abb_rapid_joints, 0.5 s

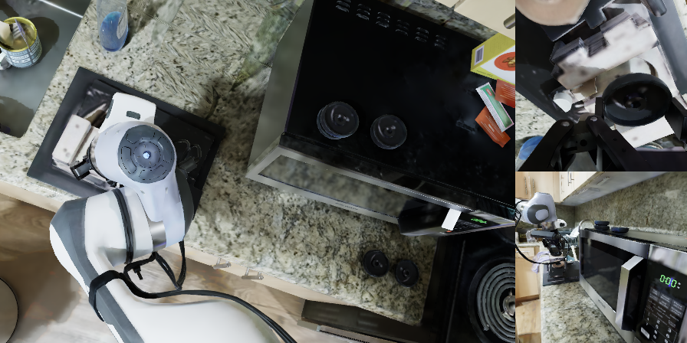R joints 10 25 11 -101 3 145 -15, 685 270 121, 26 21 -94, -55 83 3, 60. Camera 452 208 1006, 21 -25 -95, -5 -97 24
MoveAbsJ [10.1,25.2,11.2,-101.2,2.6,145.1,-14.6], vmax, fine, tool0;
g_MoveTo 60.2;

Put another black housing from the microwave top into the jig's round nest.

MoveAbsJ [11.4,27.1,10.1,-99.5,0.3,145.4,-13.1], vmax, fine, tool0;
g_MoveTo 20.3;
